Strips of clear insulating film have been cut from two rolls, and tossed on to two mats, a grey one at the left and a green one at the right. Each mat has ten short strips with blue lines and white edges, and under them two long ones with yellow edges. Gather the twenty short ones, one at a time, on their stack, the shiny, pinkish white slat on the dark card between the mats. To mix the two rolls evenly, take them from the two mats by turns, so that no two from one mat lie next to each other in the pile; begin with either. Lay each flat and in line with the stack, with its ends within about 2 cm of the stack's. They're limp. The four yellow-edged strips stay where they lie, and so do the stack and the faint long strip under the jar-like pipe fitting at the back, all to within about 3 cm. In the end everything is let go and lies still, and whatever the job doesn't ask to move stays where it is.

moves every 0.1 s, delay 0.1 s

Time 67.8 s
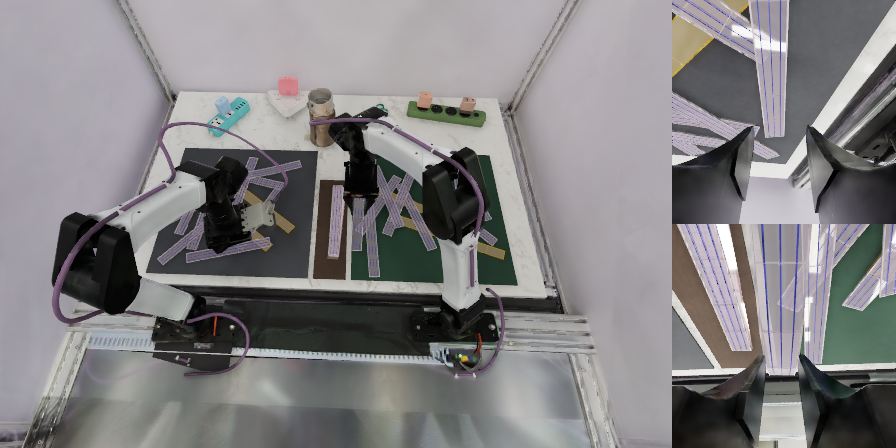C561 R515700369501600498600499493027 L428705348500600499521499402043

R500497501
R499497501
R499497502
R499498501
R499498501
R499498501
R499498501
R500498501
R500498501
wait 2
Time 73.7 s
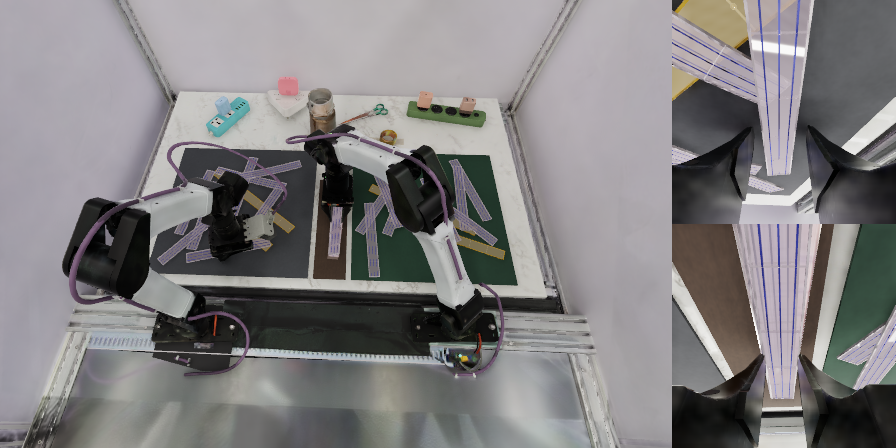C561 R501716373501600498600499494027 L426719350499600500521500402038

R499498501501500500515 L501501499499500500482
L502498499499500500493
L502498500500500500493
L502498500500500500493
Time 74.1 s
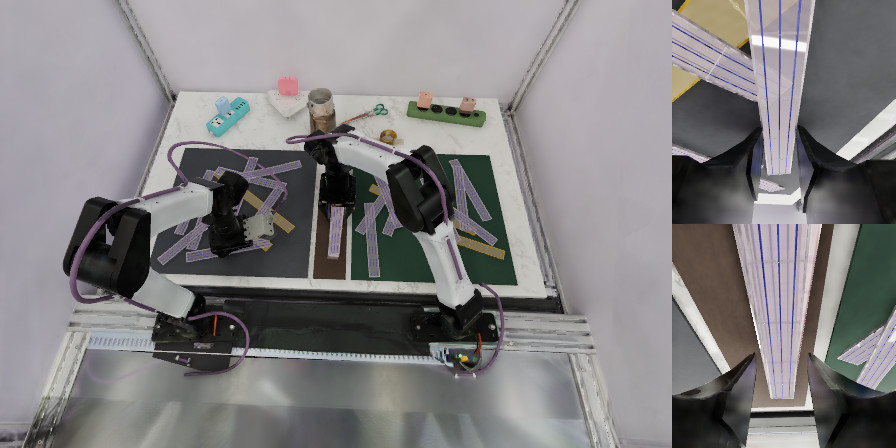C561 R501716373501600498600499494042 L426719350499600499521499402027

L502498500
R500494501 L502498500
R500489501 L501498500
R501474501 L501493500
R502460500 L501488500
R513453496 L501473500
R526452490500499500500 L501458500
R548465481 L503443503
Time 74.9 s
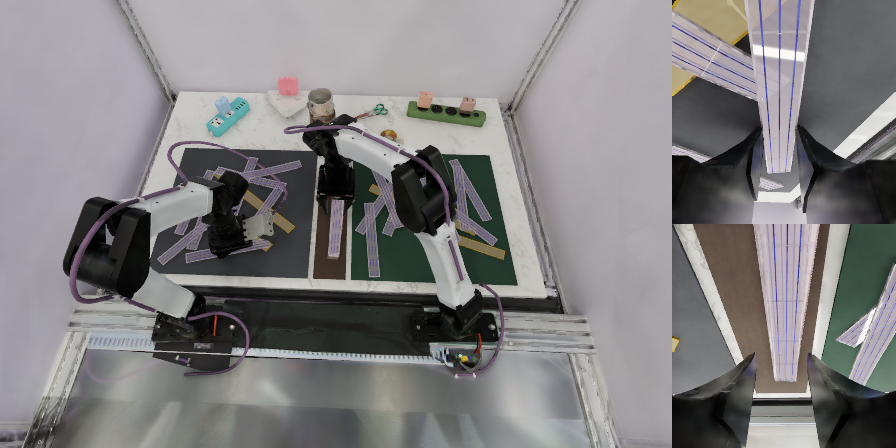C561 R500705373499600501600501494042 L426717349498600497521497402027

R563479476497497498500 L503434503502498499490
R581495470496497496500 L512442501500492500490
R584503472497495498500 L520453499498486500490
R578507474498494499500 L538471502497474500504
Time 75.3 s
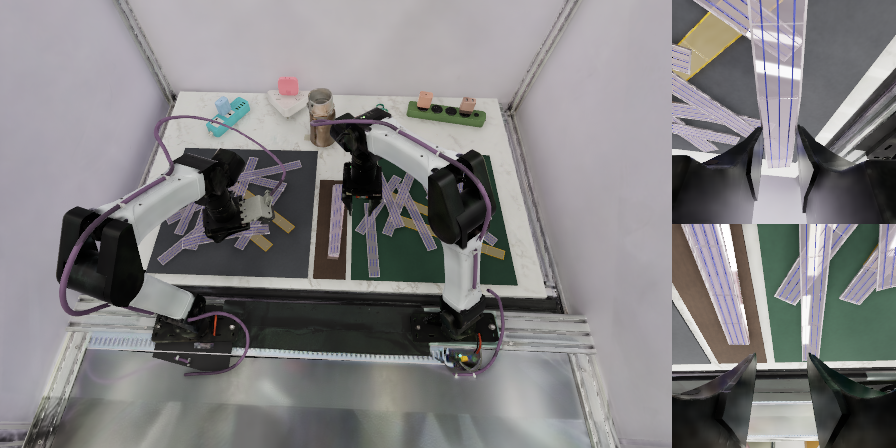C561 R522699364501600498600499494042 L429700354500600502524502403027

R569508480500493501500 L550484508497463500500
R551508487501493501500 L566491515498451500490
R539510489500493501500 L577492521500443500490
R523509494500494501500 L583491525501437499490
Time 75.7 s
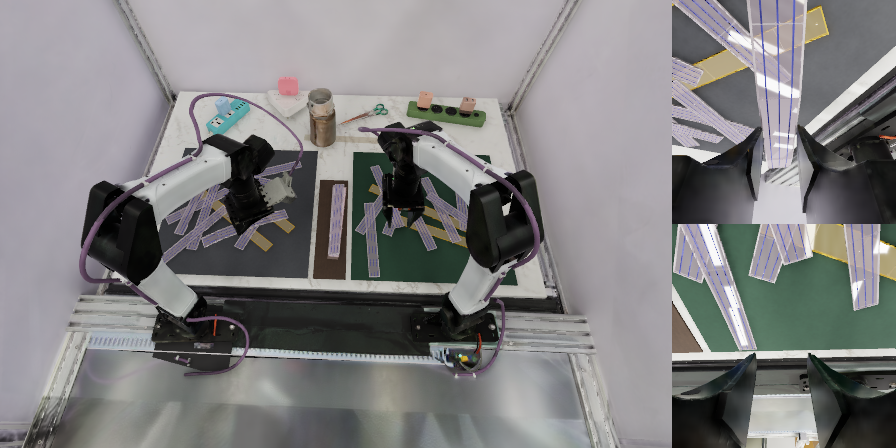C561 R542698358501600499600499497042 L447699358498600497553499415027

R513509497499495500500 L585491525502434499504
R506508499499497500500 L579492522501435499500
R502507499 L575492518501438499490
R502507499 L560492513500448500490
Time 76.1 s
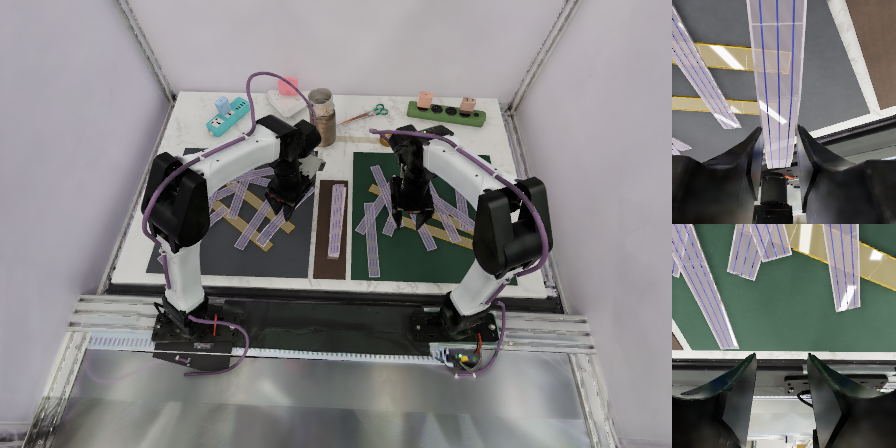C561 R544699357501600500600499500042 L473700368499600499589501455027

R502507498 L548492509499456500490
R502507498 L528491503499469500504
R502507498 L516489500499478500500
R502505499 L506488497500487500490
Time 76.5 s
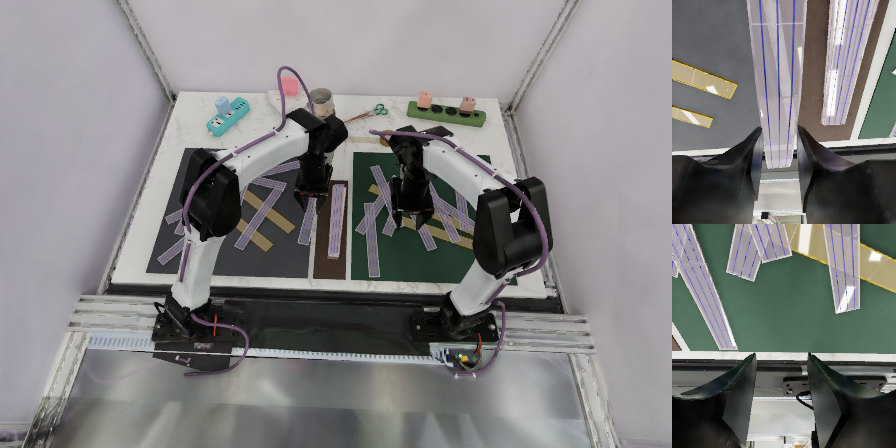C561 R545700357501600500600499501042 L485702370498600498599502486027

R501504500 L504487498500492499490
R500502500 L503489500501495499490
R500502499 L503489500501496499504
R500502499 L503489500501497499500
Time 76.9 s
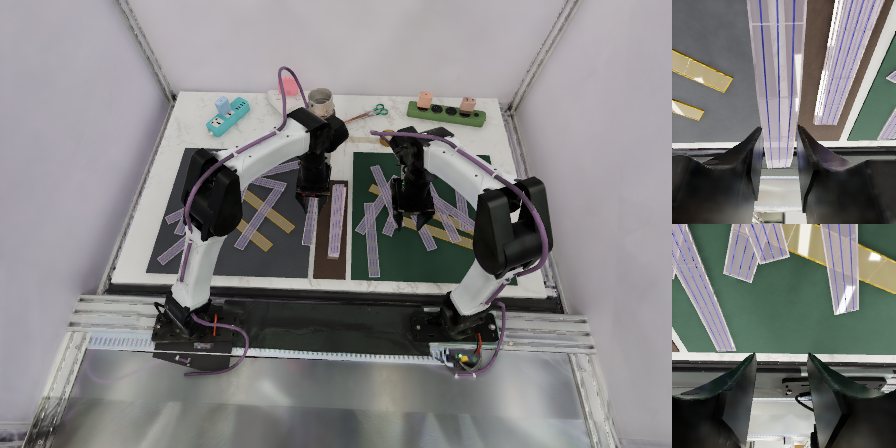C561 R545700357501600500600499501042 L485701370498600498600502491027

R500502499 L503489500501497499490
R500502499 L502490501
L501494500
L500496499500499500504
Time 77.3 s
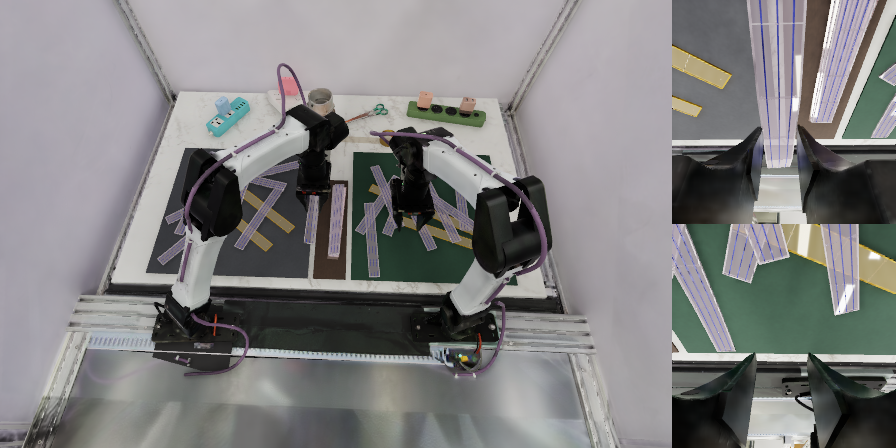C561 R545701357501600499600499501042 L486699371498600499600502493027

L500498499
L500498500501500499490
hold
hold
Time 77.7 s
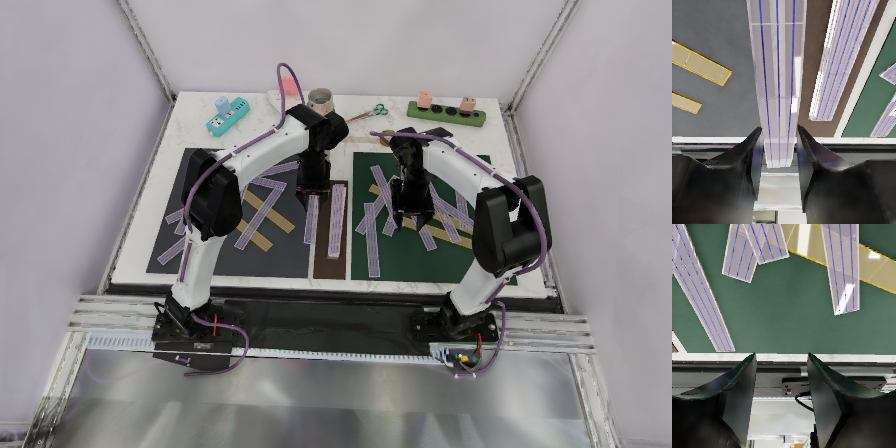C561 R545701357501600499600499501042 L485699370498600498600502494027

L501499501501501499504
L505499501
L509499501501501499490
L521500502
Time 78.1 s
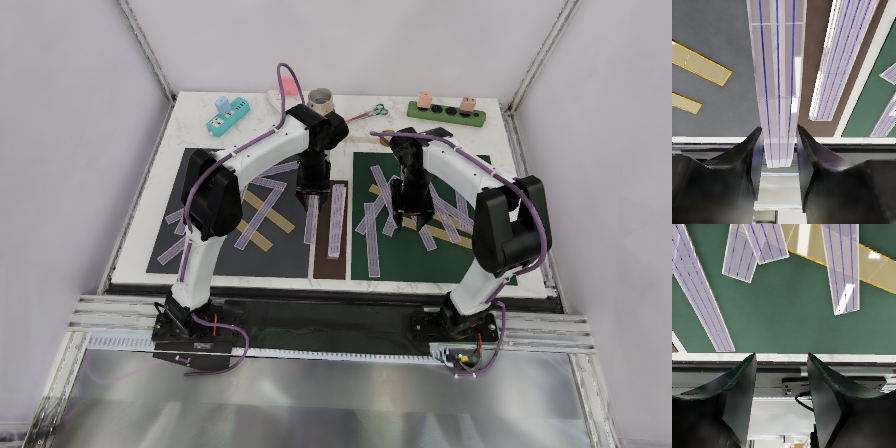C561 R545701357501600499600499501042 L486699370498600498600502494027

L533502503
L537510502499500500504
L535520498497499502500
L521526496496498504490
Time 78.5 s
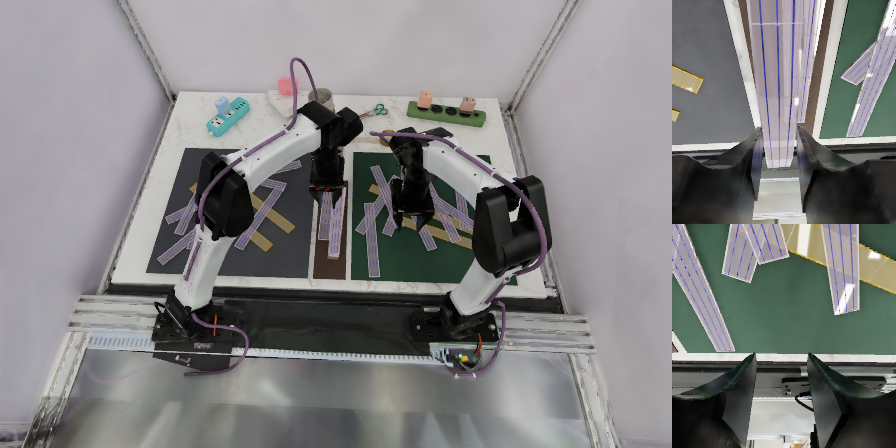C561 R545701357501600499600499501042 L497698372502600502600498492027

L512527497497498504490
L504528498498498503490
L502530500499498502504
L500534501
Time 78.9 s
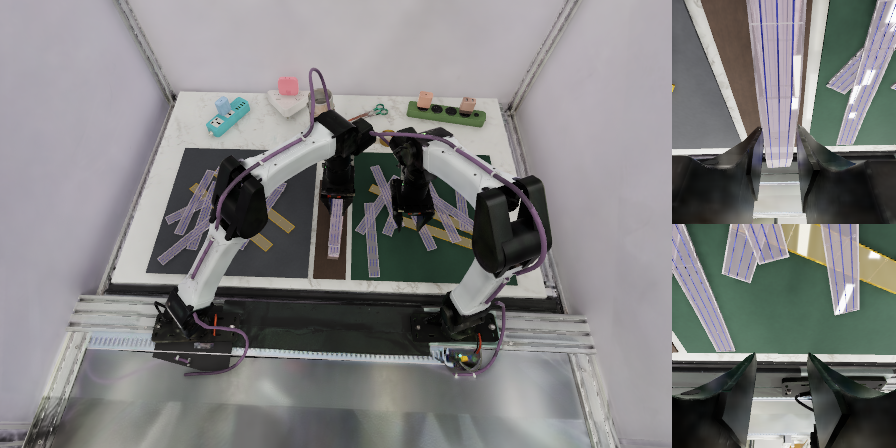C561 R545701357501600499600499501042 L501704370499600499600501493027

L499535501499499501490
L501530503
L501526503
L502519503501500500504
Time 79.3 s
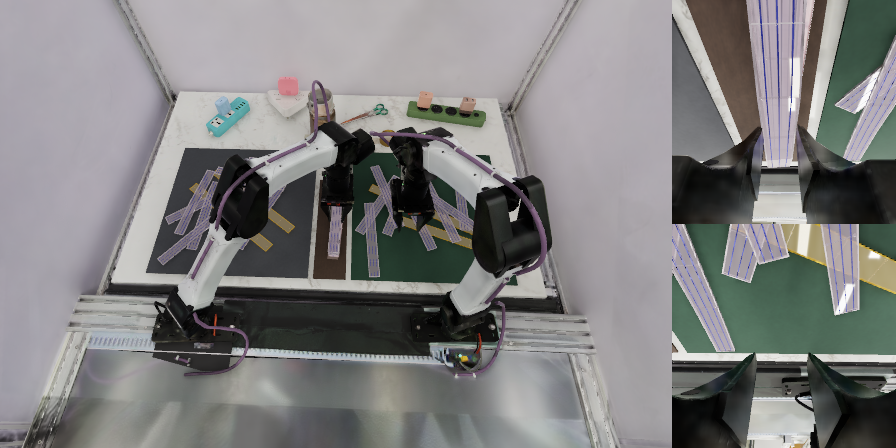C561 R545701357501600499600499501042 L500711370498600498600502493027

L501516503
L499513501500500501490
L498512501
L498512500
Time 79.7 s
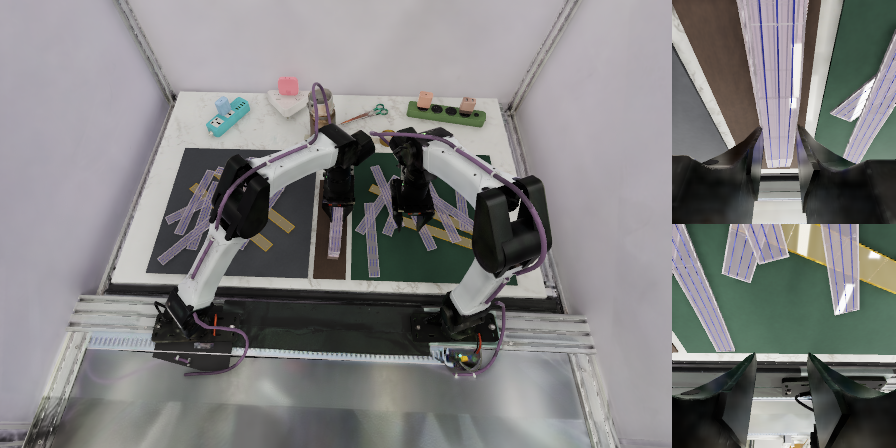C561 R545701357501600499600499501042 L501712370500600500600500493027

L497511499499500502504
L497510499
L498509499499500502490
L498506500
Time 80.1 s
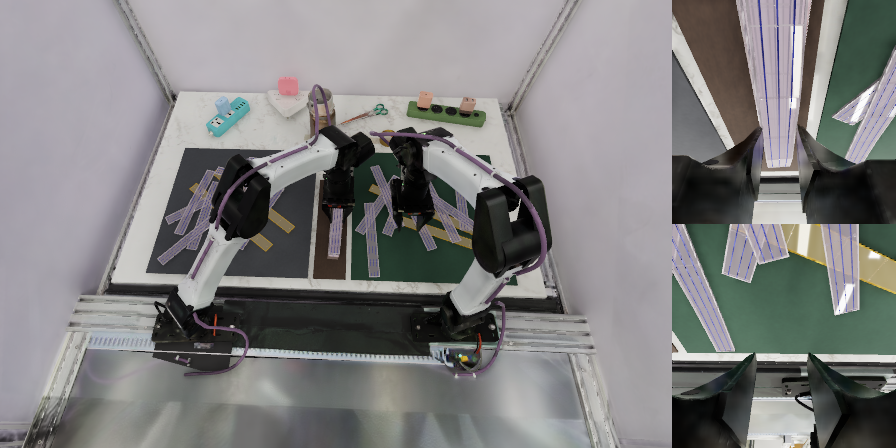C561 R545701357501600499600499501042 L501714370499600499600501493027

L499505500
L499502500500500500504
hold
L500499500500500500490
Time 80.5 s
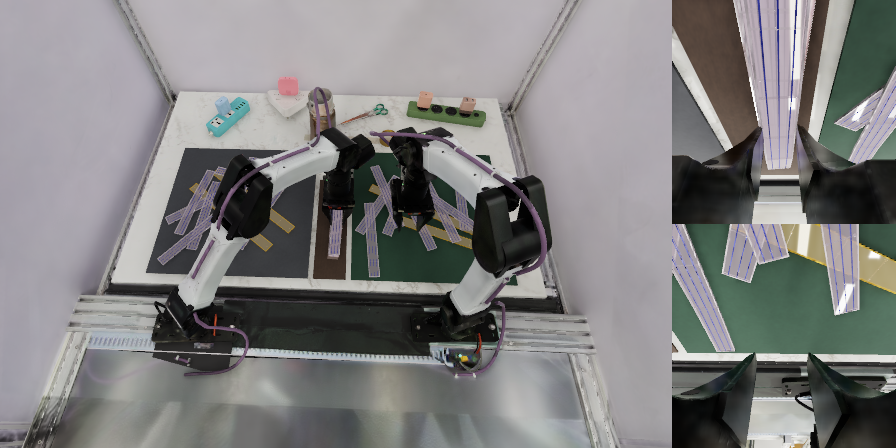C561 R545701357501600499600499501042 L500716370498600498600502493027

L500497501
L500497501
L501497502500500499504
L501497502
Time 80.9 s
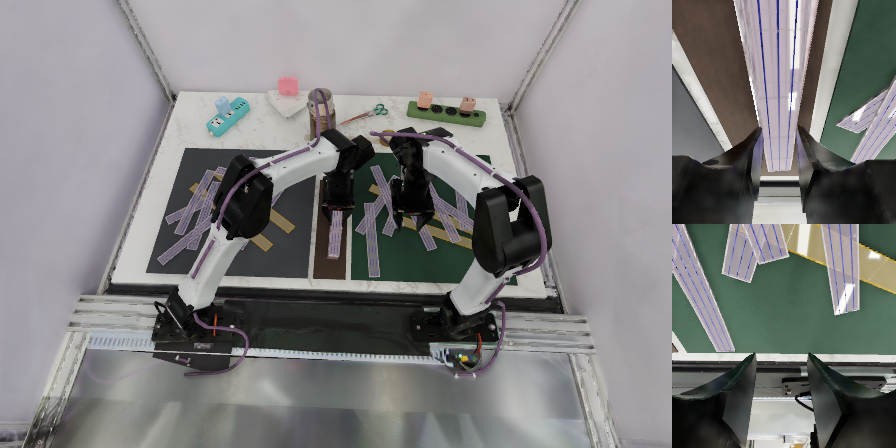C561 R545701357501600499600499501042 L500716370498600498600502493027

L501497502501500499490
L501497502
L501497502
L501497502500500499504
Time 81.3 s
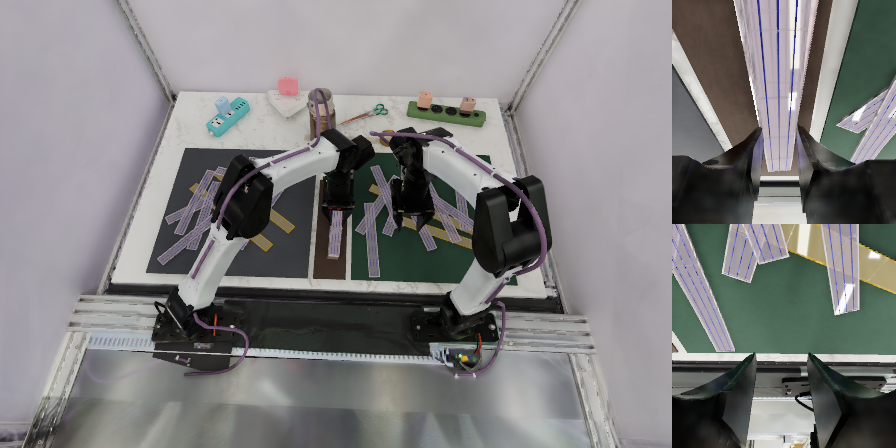C561 R545701357501600499600499501042 L500716370498600498600502493027

L501497502
L501497502501500499490
L500498501
hold
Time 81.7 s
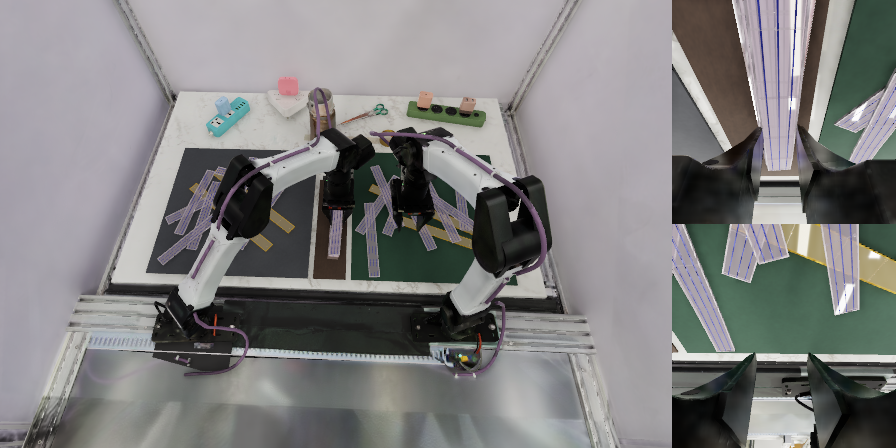C561 R545701357501600499600499501042 L501715370499600499600501493027

L500499501500500500504
hold
L500499500500500500518
L500499501500500500518
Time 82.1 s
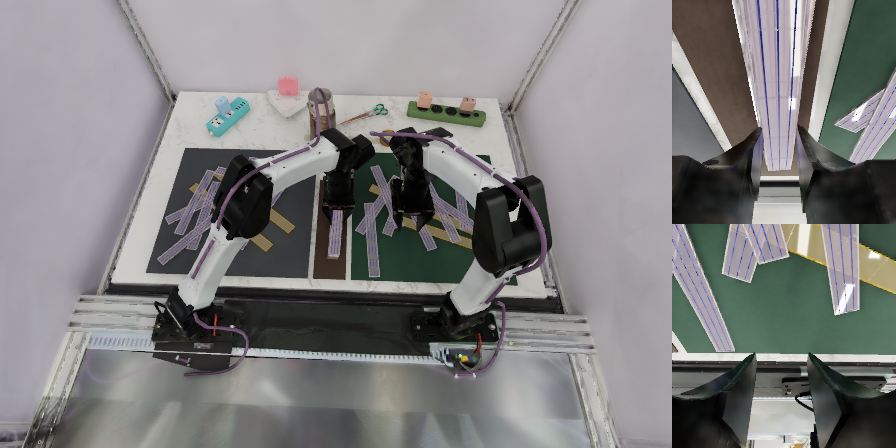C561 R545701357501600499600499501042 L501715370499600499600501493029

L500499501500500500515
hold
hold
hold
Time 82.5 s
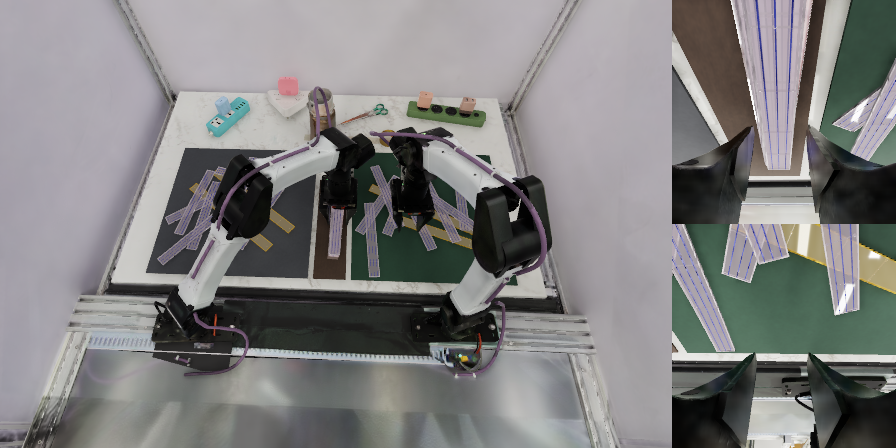C561 R545701357501600499600499501042 L501715371499600499600501493044

hold
L499496499
L499491499
L497479500
L496471500499501501500
R494500500 L486473505499507502500
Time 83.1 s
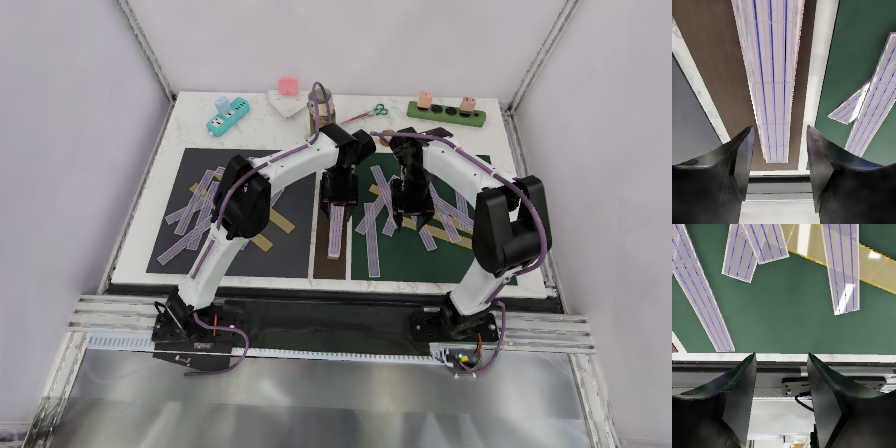C561 R545701357501600499600499501042 L502710372501600501600499493044

R489501500 L476479511499513502500
R472505500 L459492521499523504500
R458508500 L448499531500531503500
R447511502 L439500544502541502500
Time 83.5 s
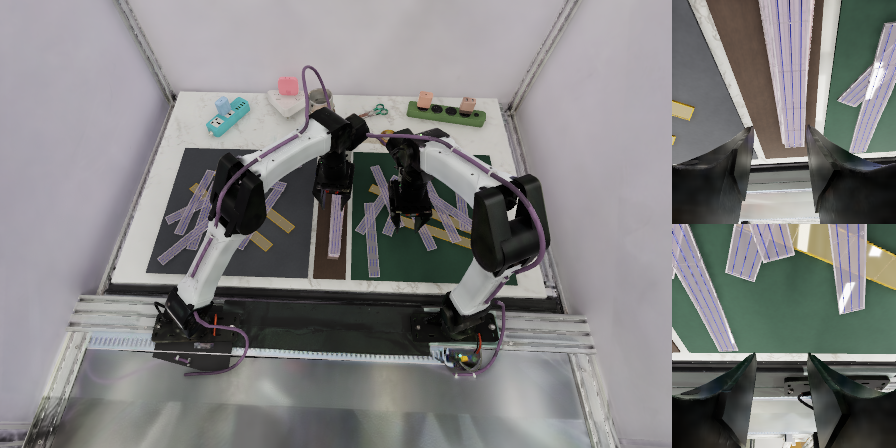C561 R541703355502600496600498502042 L494704378500600500598500480044

R443510507503502502500 L434500551504548502500
R453505511505504503500 L432500555505553502500
R464502512505504503500 L432500557506556502500
R477498511505504503500 L435501559507556502500
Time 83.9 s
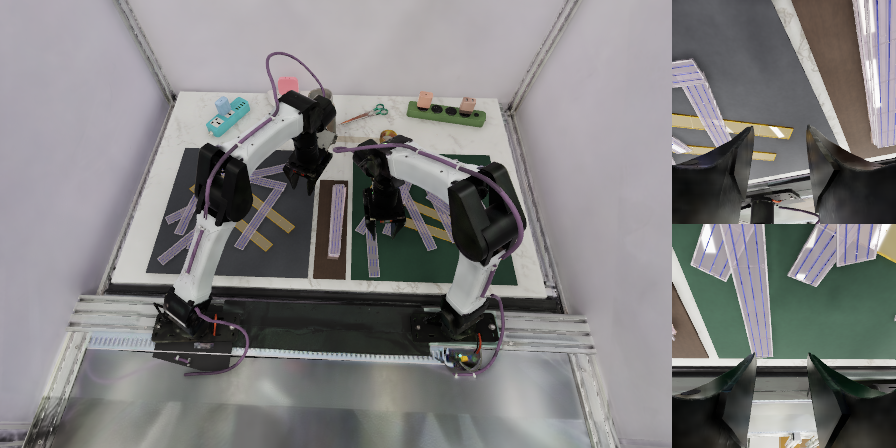C561 R528707355503600495600497504042 L472704393500600501583500443044

R485496510504503503500 L438503561508556502500
R489495508504502503500 L448506555507551502500
R490495508503501502500 L457511547505545503500
R490495508503501502500 L473513534504535503500
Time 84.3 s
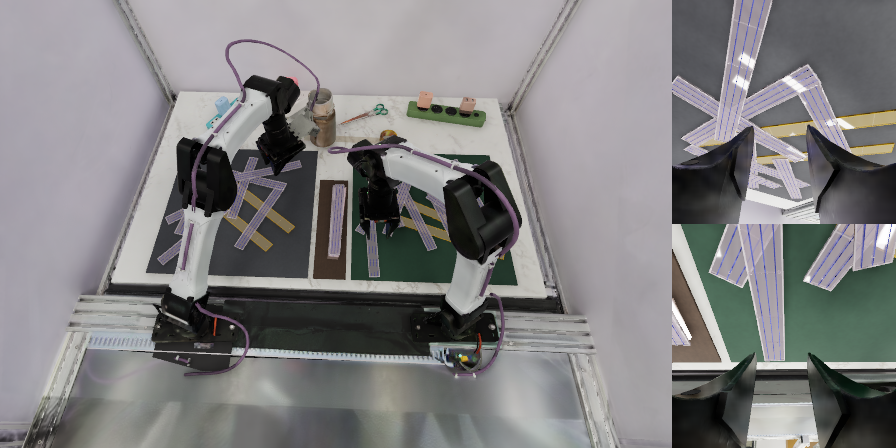C561 R527707355503600496600497501042 L453703410502600507551505414044

R491495508503501502500 L485512524503526502500
R492496506503500502500 L496509514502518501500
R495498503 L502507509501511500500
R497499502 L503508507501506500500
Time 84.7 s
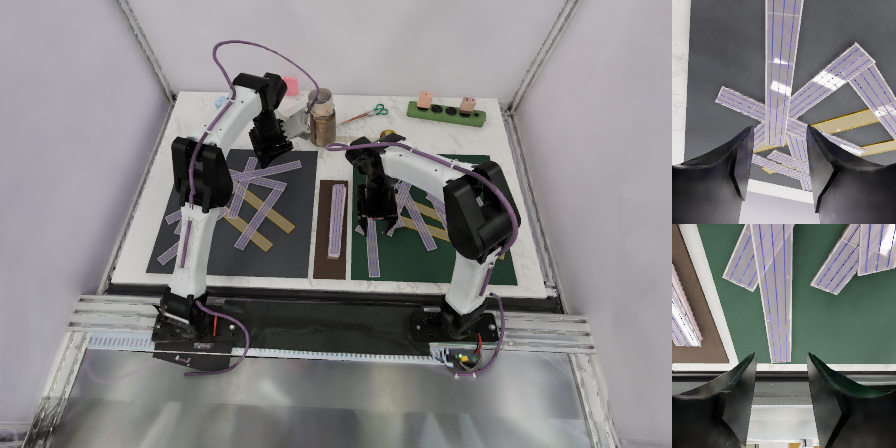C561 R525706357501600498600499501042 L448704414502600508533507406044

L503508506501504500500
L503508504
L503508503
L503508503
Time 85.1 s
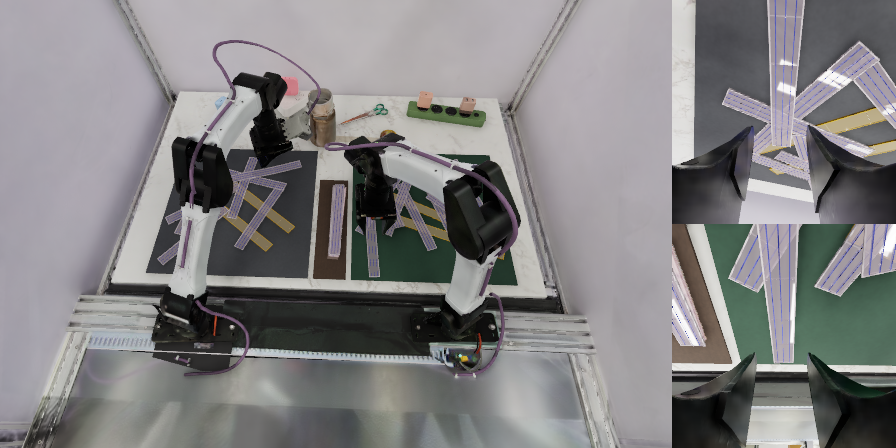C561 R524706357501600499600499501042 L448704415502600509530508405044

L503507501
L502506500
L502503499
L501502497
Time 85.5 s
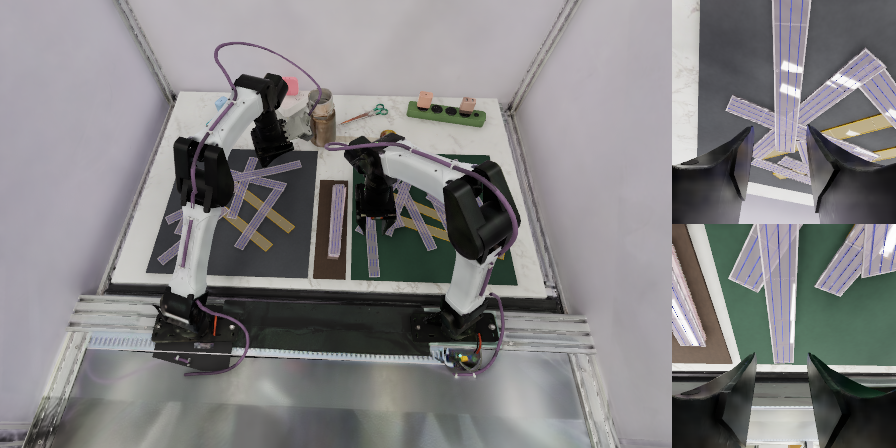C561 R524706357501600499600499501042 L449705416503599510530508405044

L501502497
L501502497
L500500497
L500500498
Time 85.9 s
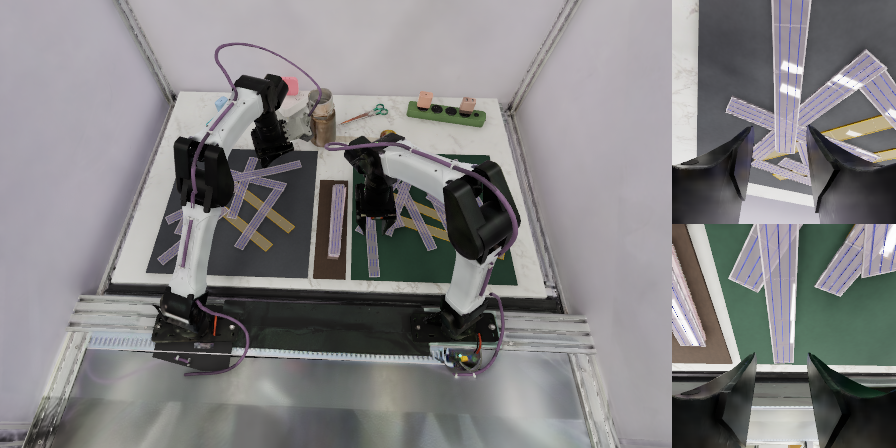C561 R524706357501600499600499501042 L449706416503600509530508405044

hold
L500498499
L500498500
L500498500
L500498500
L500498500
L500498500
L500498500
L500498500
L500498500
R501505500 L500498500
R501509499 L500498500
R500517499
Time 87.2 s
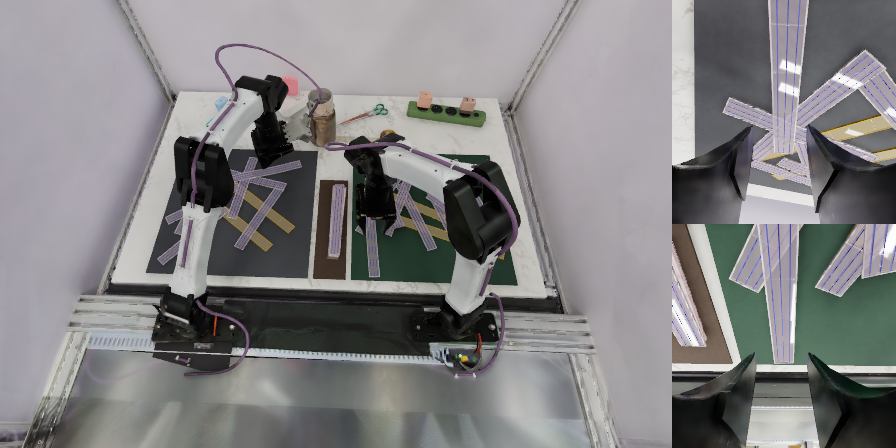C561 R524706358500600500600500501042 L449706416502600508530507405044

R501526497499499499500
R503531495498499499500
R503532495498498499500 L501498500
R502526496
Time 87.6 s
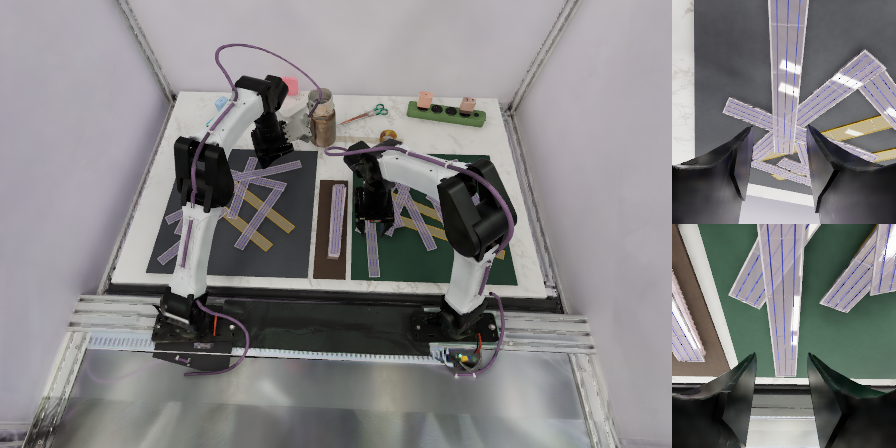C561 R524712357500600499600500501042 L449706416502600508530507405044

R501520497
R502515497
R502513496
R503511495 L500498501
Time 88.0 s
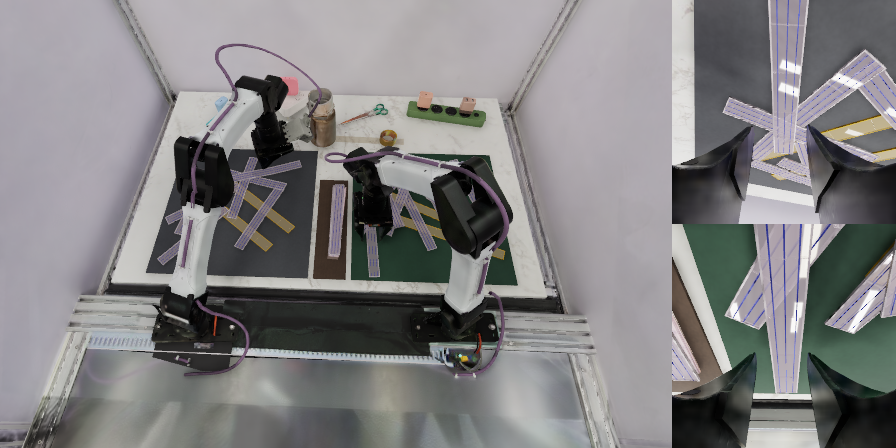C561 R523716358499600501600501502042 L449706416502600508530507405044

R504511493
R505511493498499498500
R505511492498499498500
R505510493498499498500
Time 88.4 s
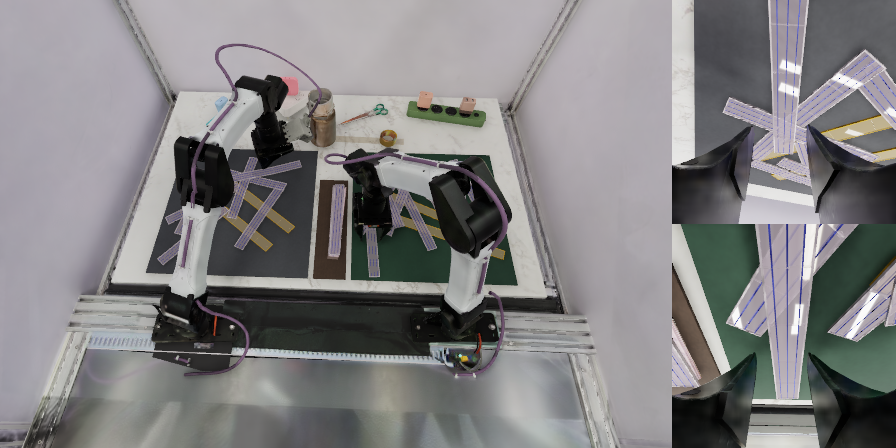C561 R523718359499600501600501502042 L449706416502600508530507405044

R505509492498499498500
R505508492498499498500
R505507492498499498500
R505507492497499498500
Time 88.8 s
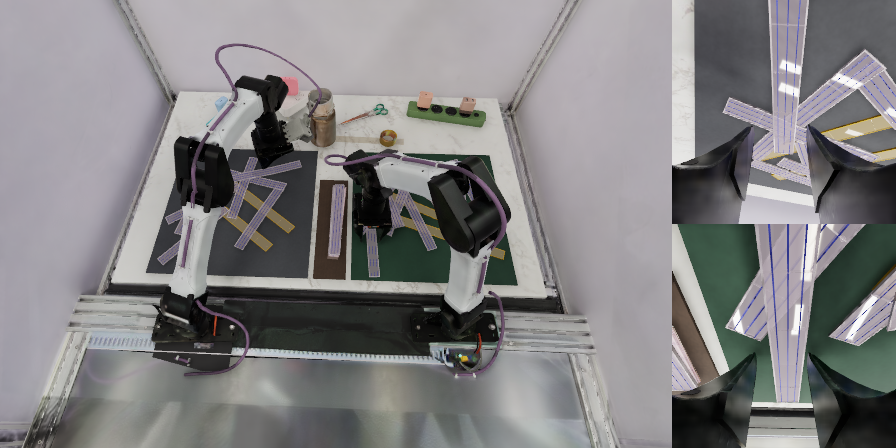C561 R523718359499600501600501502042 L449706416502600509530508405044

R505507492497499498500
R505506493498499498500
R503503495
R502502496
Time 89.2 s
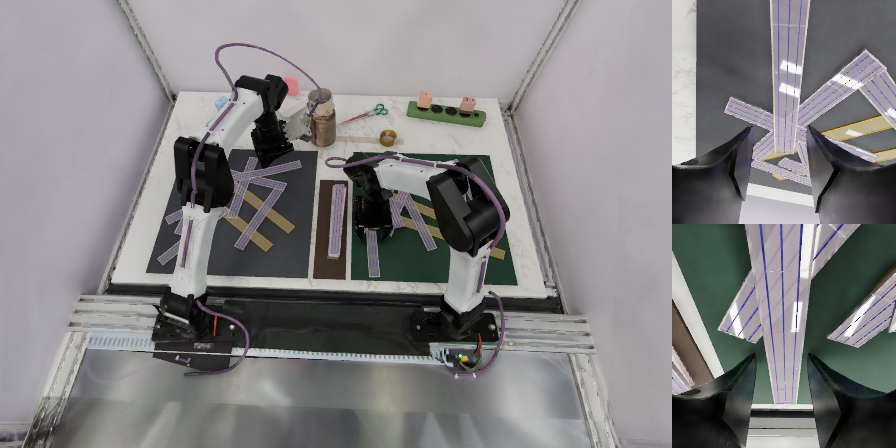C561 R523720358500600500600500502042 L449706416502600509530508405044

R502502496
R502502496499499499478
R502502496499499499478
R501502497499499500482
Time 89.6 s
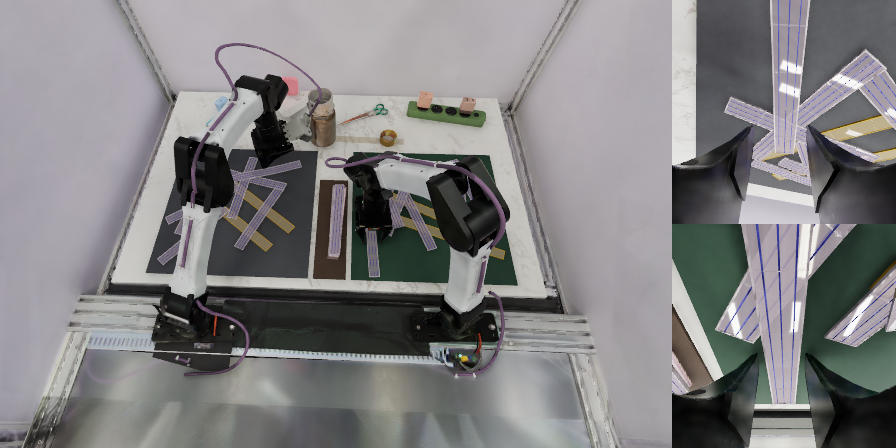C561 R524720358501600500600499502027 L449706416502600509530508405044

R500502497499499500494
R500502497499499500494
R501502497499499500494
R500502497499499500504
R500502497
R501497497
R501492497
R500477497
R500462497
R499444499
